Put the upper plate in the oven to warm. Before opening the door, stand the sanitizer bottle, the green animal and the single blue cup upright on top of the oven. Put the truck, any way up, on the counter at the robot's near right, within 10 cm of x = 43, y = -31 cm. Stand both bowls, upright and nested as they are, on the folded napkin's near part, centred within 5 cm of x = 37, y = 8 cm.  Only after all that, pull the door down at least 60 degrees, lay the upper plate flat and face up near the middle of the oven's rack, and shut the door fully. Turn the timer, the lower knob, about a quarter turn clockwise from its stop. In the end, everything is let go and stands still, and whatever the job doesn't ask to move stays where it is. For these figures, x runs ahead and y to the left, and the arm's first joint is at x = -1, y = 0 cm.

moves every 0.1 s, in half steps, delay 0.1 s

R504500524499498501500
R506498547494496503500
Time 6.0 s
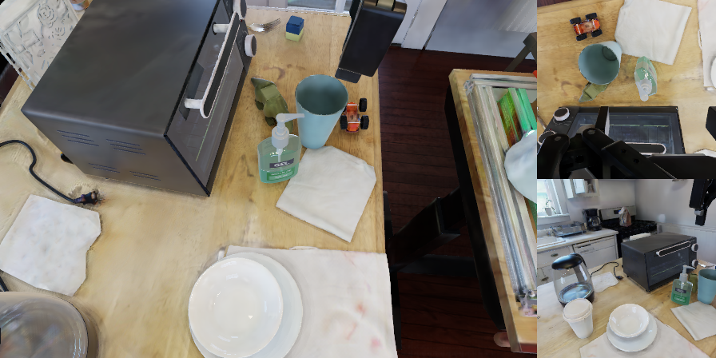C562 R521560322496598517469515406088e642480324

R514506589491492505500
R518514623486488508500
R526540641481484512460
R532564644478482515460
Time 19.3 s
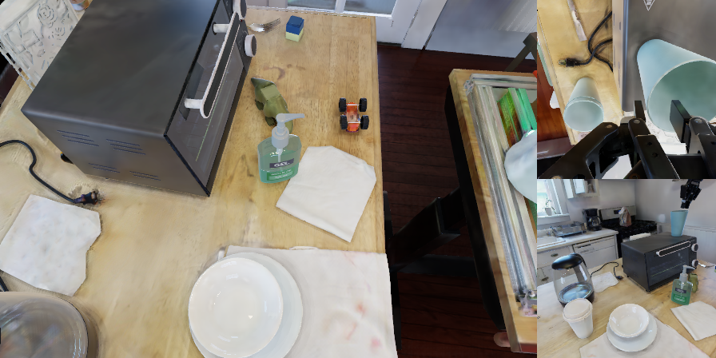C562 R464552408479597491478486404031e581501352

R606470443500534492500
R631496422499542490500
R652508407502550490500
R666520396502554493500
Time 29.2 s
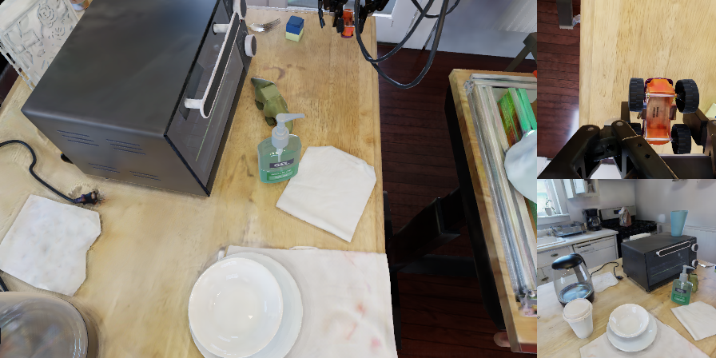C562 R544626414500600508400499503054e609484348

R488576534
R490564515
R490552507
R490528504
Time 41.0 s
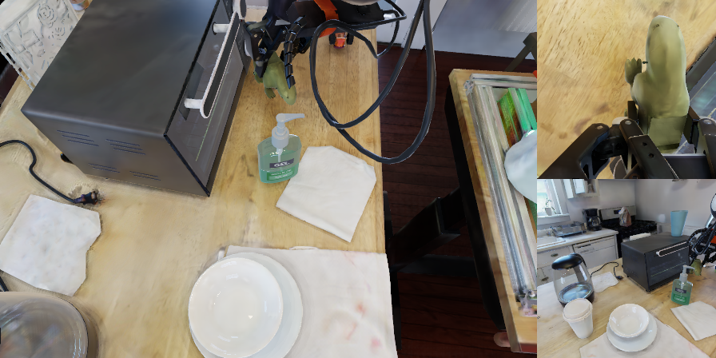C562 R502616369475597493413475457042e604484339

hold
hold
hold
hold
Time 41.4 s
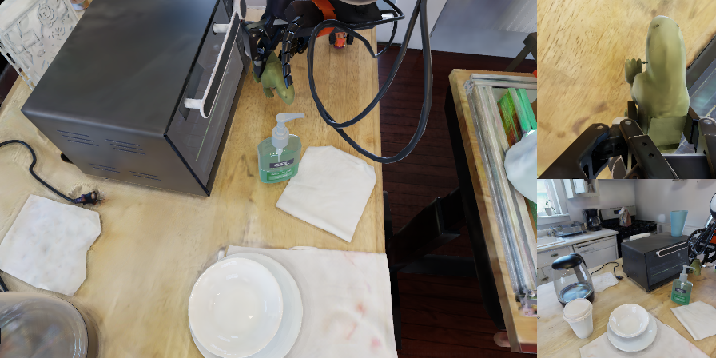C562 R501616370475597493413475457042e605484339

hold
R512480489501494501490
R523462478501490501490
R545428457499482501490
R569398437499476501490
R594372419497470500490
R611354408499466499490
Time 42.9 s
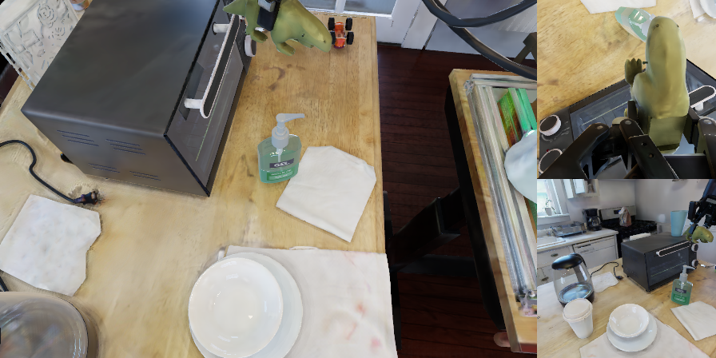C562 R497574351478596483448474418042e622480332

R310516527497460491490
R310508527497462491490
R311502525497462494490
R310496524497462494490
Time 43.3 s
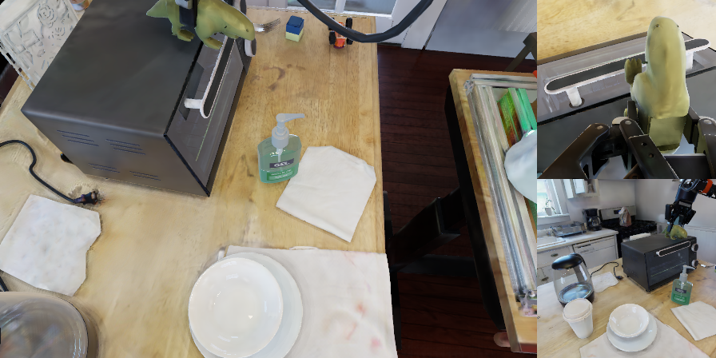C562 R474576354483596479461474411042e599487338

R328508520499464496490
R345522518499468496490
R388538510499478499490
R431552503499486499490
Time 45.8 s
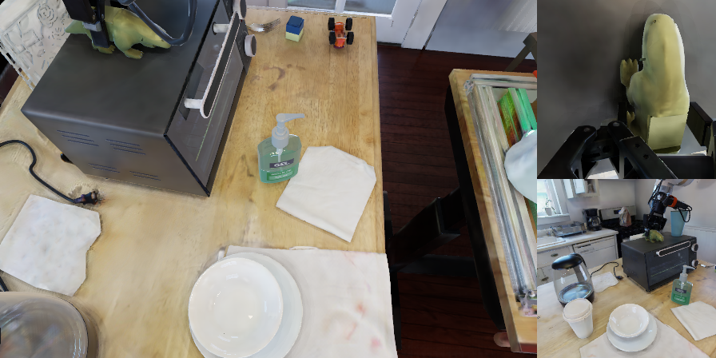C562 R445587358489596476479474406059e569512346

R504498499
R504498499
R504500499
R504502499
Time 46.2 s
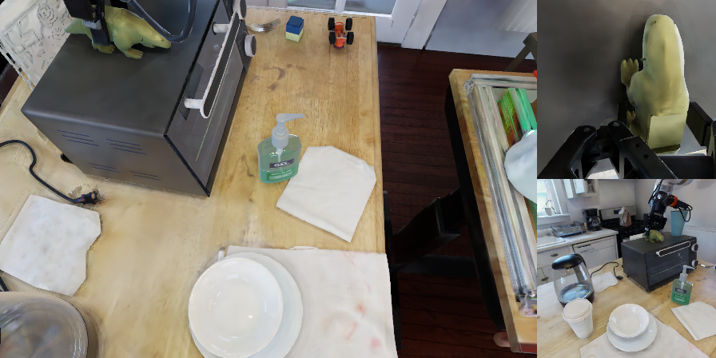C562 R445587358489596476480474406059e569512347

R504502499
R503502500
R501502499
hold
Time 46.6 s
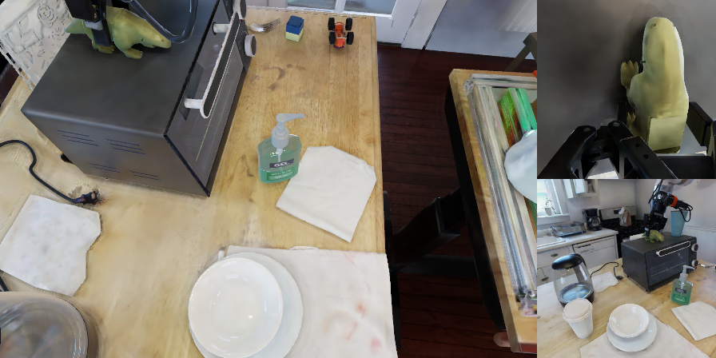C562 R446587358490596476479474406059e569511346

hold
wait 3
R497478500
R500456500
R509418497
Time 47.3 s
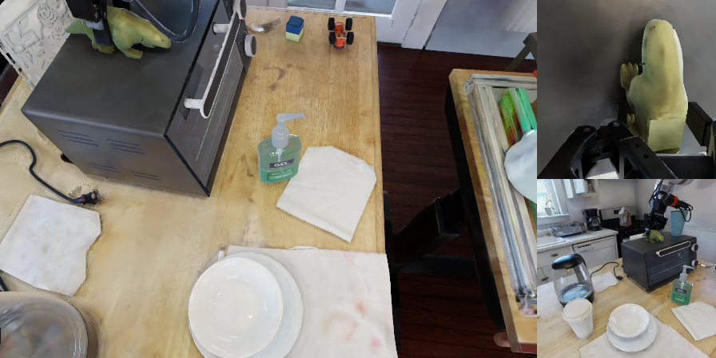C562 R446586358489596476479474406059e570510346

R519388493
R560396476506492500500
R598418461510482502500
R636458445514476503500
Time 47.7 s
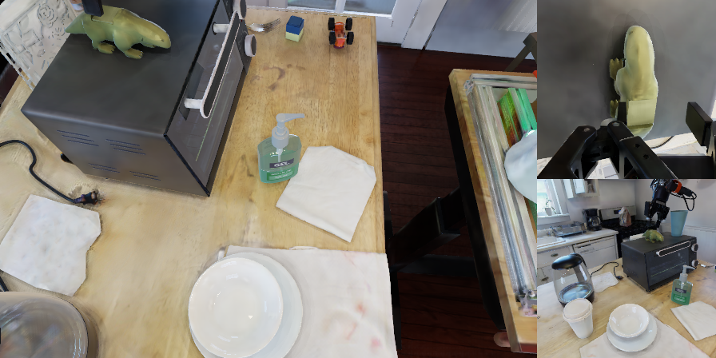C562 R450571356488597477482476405059e577503344

R663488436517470503500
R673516435518470505500
R681538435518470505500
R681566438518470505500
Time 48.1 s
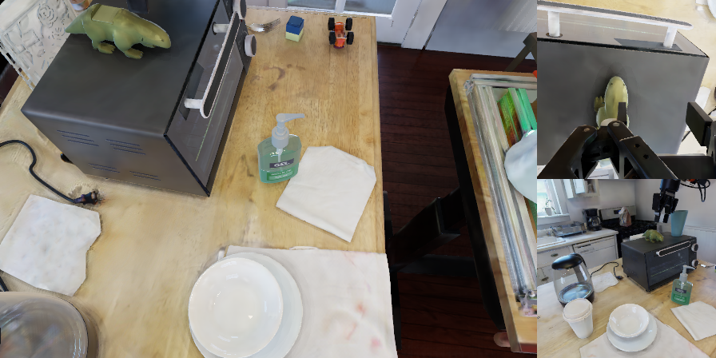C562 R470568346490598483495483402059e595489338

R675580443518470507500
R662582447517470509500
R651576450517470512500
R621574459517472512500
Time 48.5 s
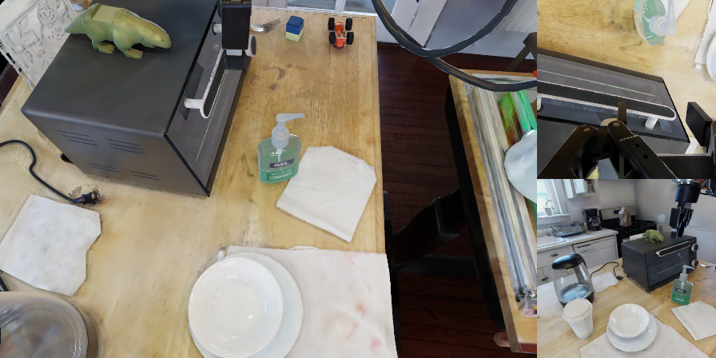C562 R492580338491599489508490401059e612481332

R594572468515474513500
R553562480512478510500
R520552489508482509500
R494526497505488509500
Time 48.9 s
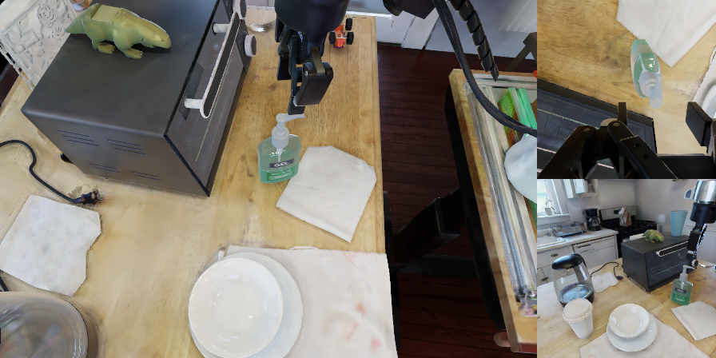C562 R509594333490599496520499402059e624479328

R480506500501492507500
R475492499500494506500
R472486497500496506500
R470486498500496506500
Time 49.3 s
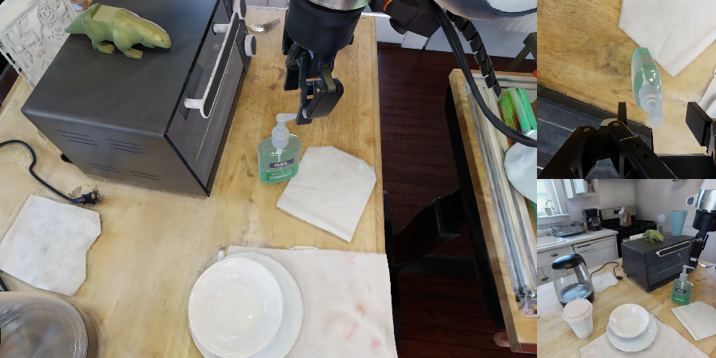C562 R510596333489599497522500402059e624479328

R472486497500496506500
R476486498
R479490498
R486494500
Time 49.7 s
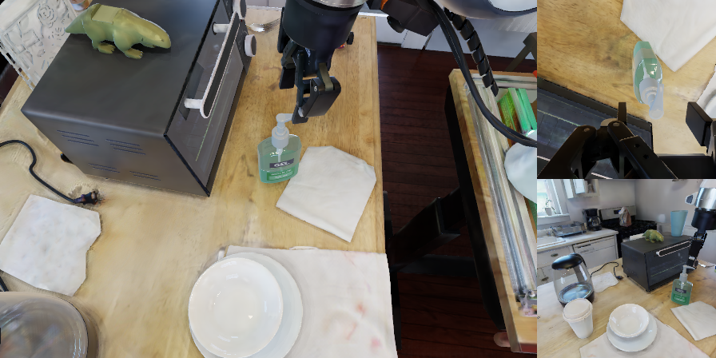C562 R508595333487599497524501403059e624479328

R490500501
R496504501
R499506501
R499506501
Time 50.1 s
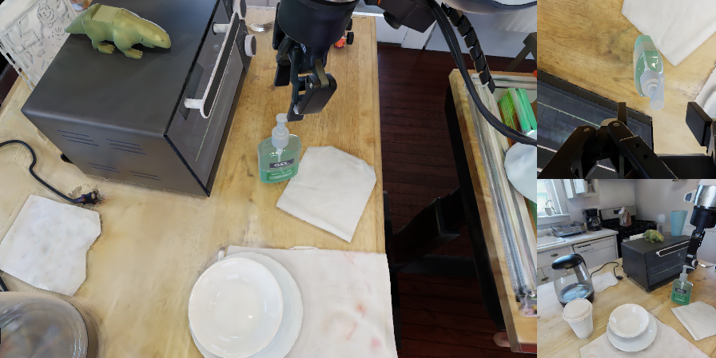C562 R507594333486599497524501403059e624479328

hold
hold
hold
hold
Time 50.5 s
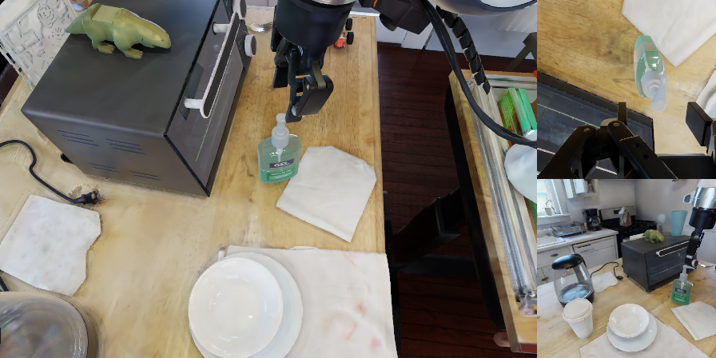C562 R506595333486599497524500403059e623479329

R504498499
R504498499
R503498500
R503498500
R503498500
R503498500
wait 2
R502516496
R503534492500504500500
R500564489
R496590487
R490600490
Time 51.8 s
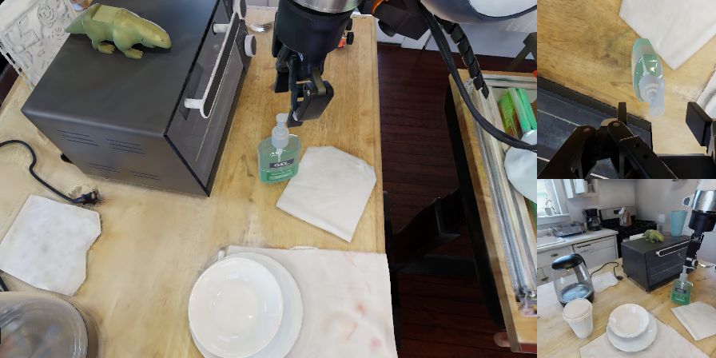C562 R507599332488599497524500403059e620480329

R486598491
R486580494
R486564494
R489542494
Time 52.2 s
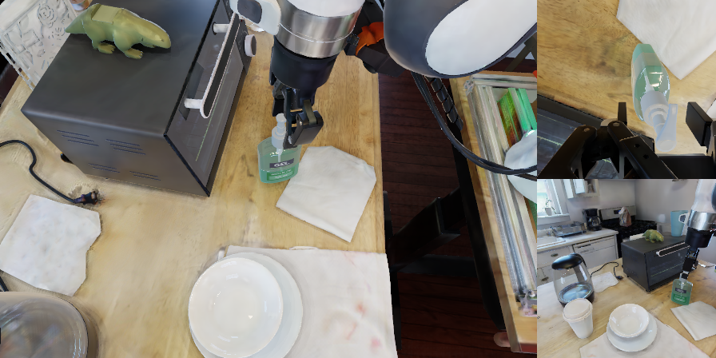C562 R506611332489599496524499403059e612481330

R492524494500504506500
R493512493500504506460
R494506494500504506460
R496506493500502506460
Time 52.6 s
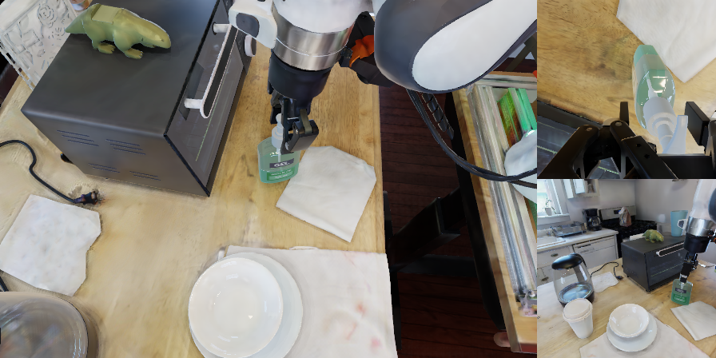C562 R506613332489599496524499403050e610482331

R496506493500502506460
R499508493500502503465
R502508496500502503472
R503508497500502500473
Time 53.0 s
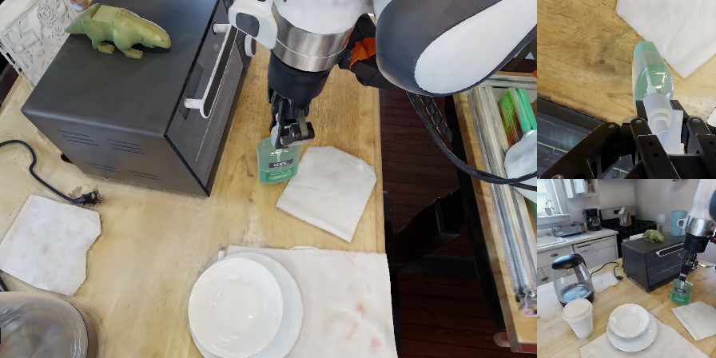C562 R504613331486599496523500403028e610482331

R504508499500502500473
R506508500
R506508500
R506508500
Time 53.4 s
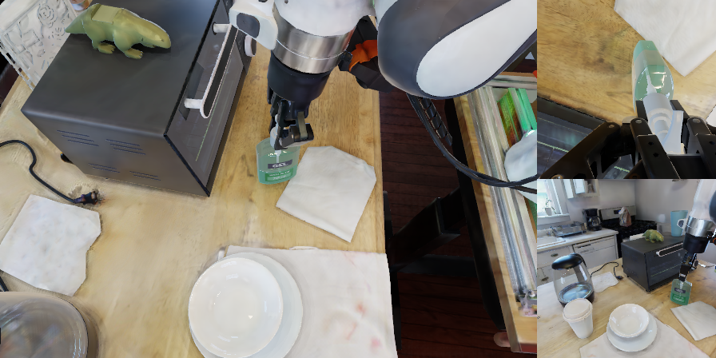C562 R504613331486599497522500402028e610482330

R507508502
R507490502
R507470502
R507440502
R507408502
R507384504
R507372504
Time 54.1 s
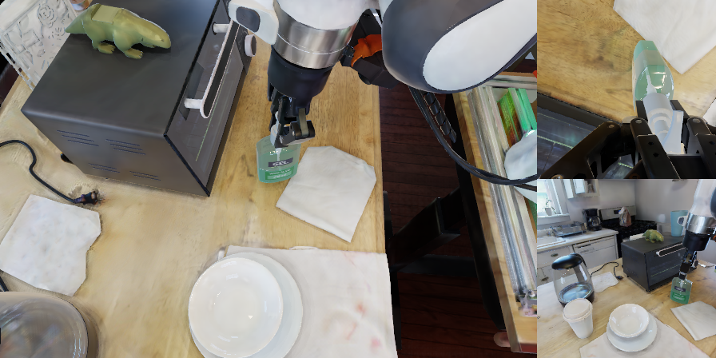C562 R504609330486599497522500403028e612481330

R507386504
R508406503
R508436503
R507458504
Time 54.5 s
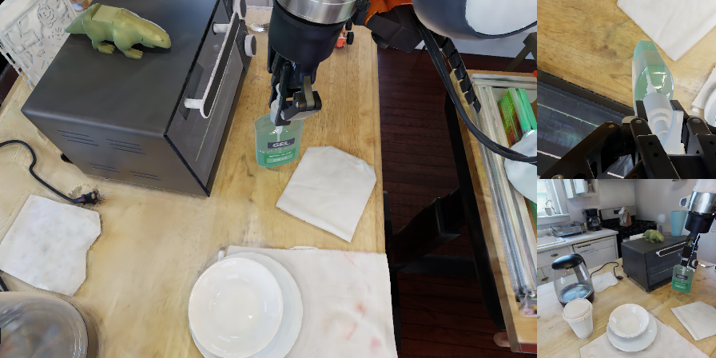C562 R504596330485599498523501403028e620480329

R506472503
R504476504
R503476503
R503476503
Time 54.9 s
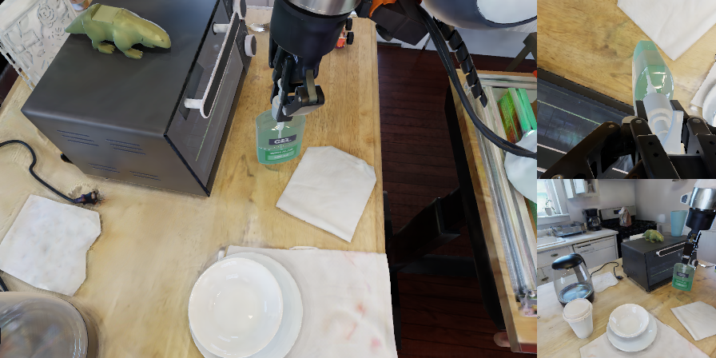C562 R505595330485599498522501403028e622479328

R503478503
R503482503
R503488503
R501496501
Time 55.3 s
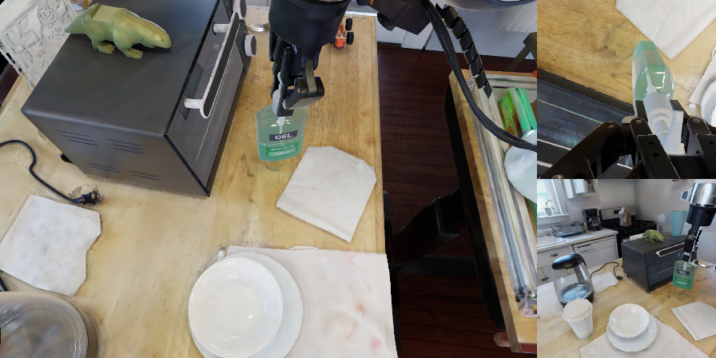C562 R505592331486599497521500402028e623479328

hold
R500504500
R500504500
R500504500
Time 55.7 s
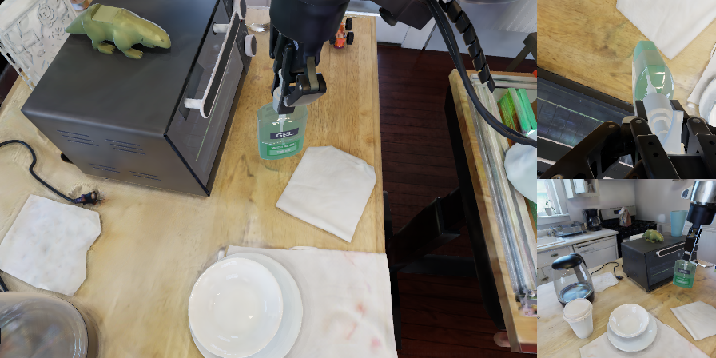C562 R505591331486599497522500402028e623479328

R500504500
R500504500
R500504500
R500504500
R500504500
R500504500
R500504500
R500504500
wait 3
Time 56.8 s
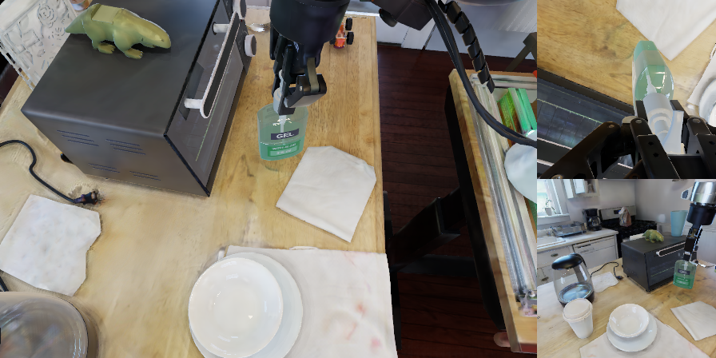C562 R505592331487599497522500403028e623479328

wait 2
R499476496
R499452493
R500408486
R502368479
R491336473
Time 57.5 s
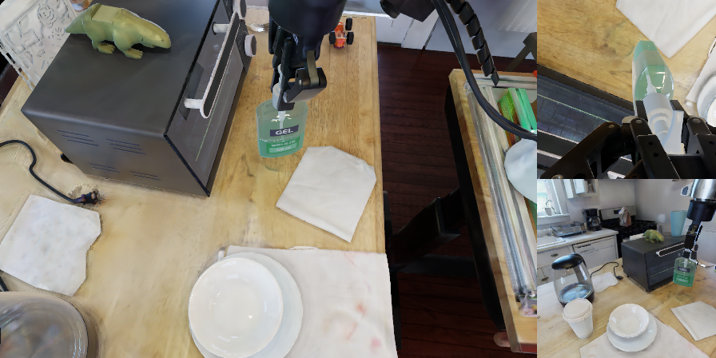C562 R505587330487599496522500403028e625479328

R479320470
R441336479
R406358488
R366406504500506497490
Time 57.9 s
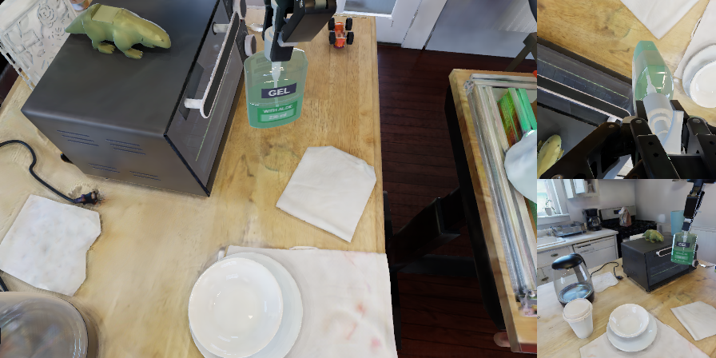C562 R500560328484599496524500403028e627479327

R334448517502506496490
R311484528502506493490
R300502536503506492490
R295504541503506492490
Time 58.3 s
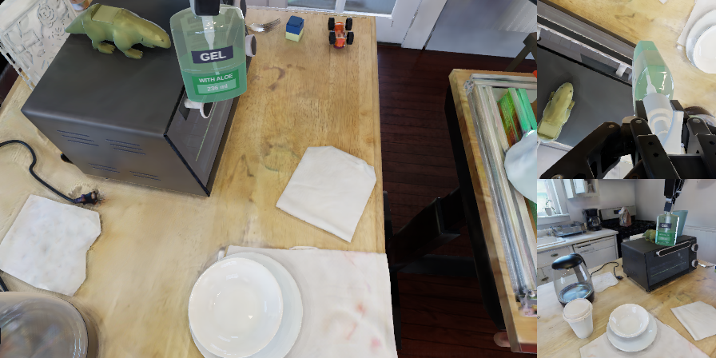C562 R482552329483598495524499403028e613482330

R297500542504508493490
R318506538504508496490
R337516532504508496490
R385534519504506499490
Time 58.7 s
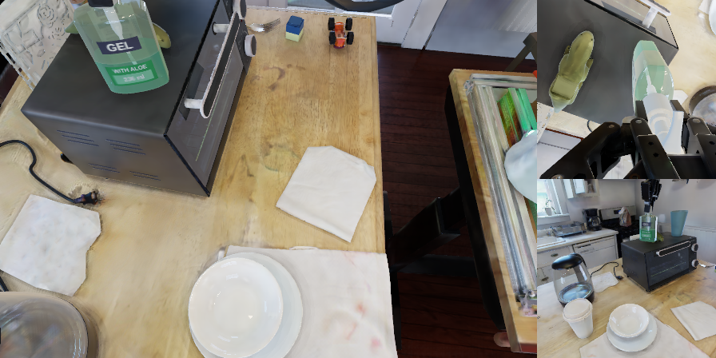C562 R454554335486599494523498403028e586494335

R426550507506506497490
R460550502506506497490
R479540498507506499490
R486518500507506502490
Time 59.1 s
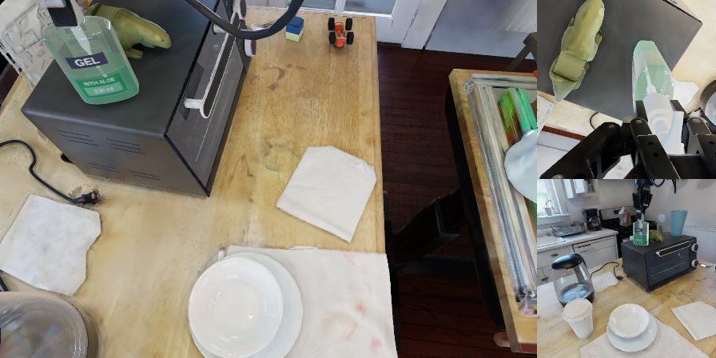C562 R447562336488599493523496403028e576502336

R487508501508506503490
R489508500507506502490
R490508501507506502490
R490508501507506502529
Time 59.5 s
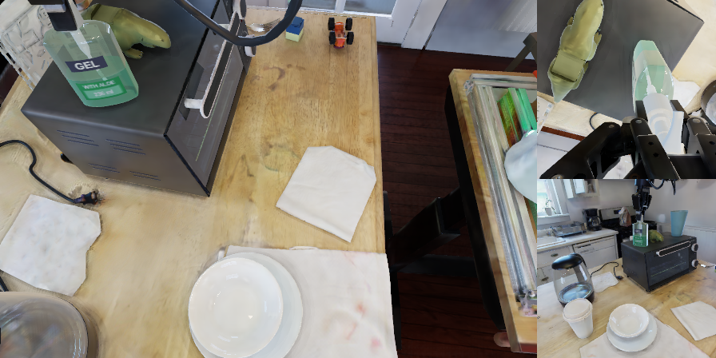C562 R446562336487599493523496403028e575502336

R490508501507506502529
R492508500507504502529
R494508500506502500521
R497506503503502500511
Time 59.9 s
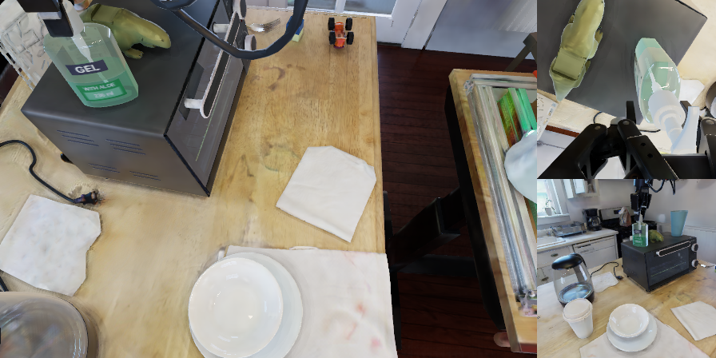C562 R445563336486599496521499402050e575503336

R498502504
R500498506
R501498504
hold
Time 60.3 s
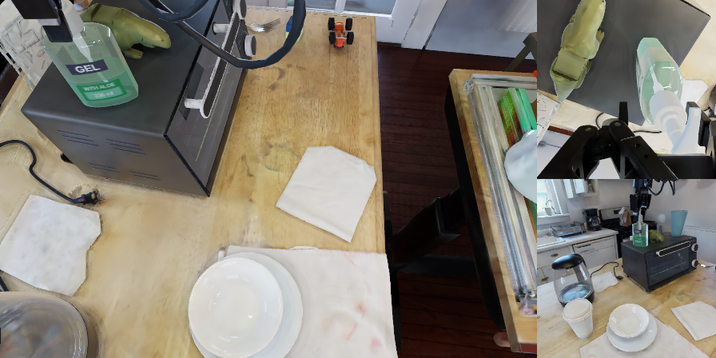C562 R445564336486599497520500402057e574503336

hold
R500498497
R500498497
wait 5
R506474500
R508448500
R517406500
